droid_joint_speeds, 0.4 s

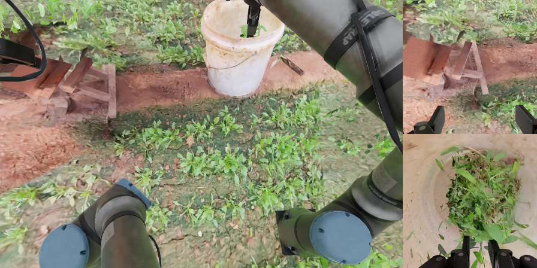R joints -63 -112 -71 -94 86 -51, 622 -183 274, -5 -10 -99, 98 -21 -3, 26. L joints -46 -54 -109 -87 72 41, 372 381 424, 47 -2 -88, -2 -100 1, 88. Camera 63 18 752, 39 -4 -92, -5 -100 2

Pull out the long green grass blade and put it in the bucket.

[-0.02, -0.08, -0.50, 0.58, 0.00, -0.02, 1.00, 0.00, 0.00, 0.00, 0.00, 0.00, 0.00, 0.00]
